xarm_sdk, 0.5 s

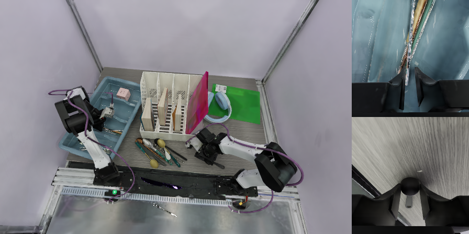R 138 -174 15, 7 16 -99, 93 -37 0, 37. L 273 442 33, -20 -48 -86, -96 -10 28, 17. Camera -185 -2 978, 51 2 -86, 7 -100 2
right.set_servo_cartesian([138.1, -173.7, 14.6, 179.7, -9.7, 68.4])
right.set_gripper_position(352)
left.set_servo_cartesian([273.5, 442.4, 32.6, 162.0, -25.8, -76.1])
left.set_gripper_position(158)

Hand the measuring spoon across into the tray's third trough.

right.set_servo_cartesian([144.8, -152.6, 71.7, 178.9, -15.6, 68.5])
right.set_gripper_position(258)
left.set_servo_cartesian([274.8, 436.6, 110.6, 172.4, -27.2, -76.1])
left.set_gripper_position(150)
